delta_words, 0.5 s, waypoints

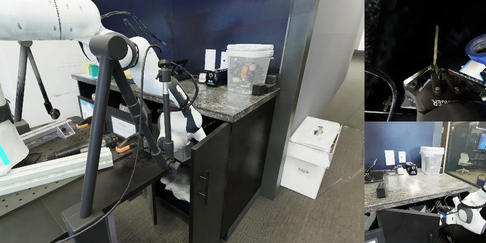R 81 491 1049, 44 22 87, 45 78 -43, 7. Camera 695, 0 38 92, 100 0 0

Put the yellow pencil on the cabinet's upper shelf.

R right 15 down 2 near 4 cw 1 tipright 1 close 7
